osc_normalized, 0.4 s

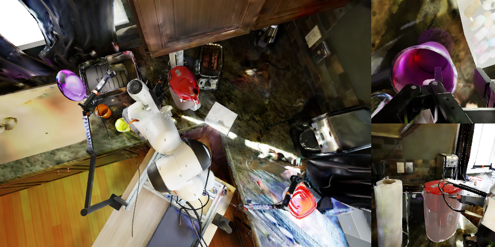R 272 415 90, 11 3 -99, -90 -41 -11, 42. Camera 37 39 1354, 18 10 -98, 50 -86 1

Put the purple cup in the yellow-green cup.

[0.000, 0.002, -0.005, 0.006, 0.004, -0.002, 1.00]
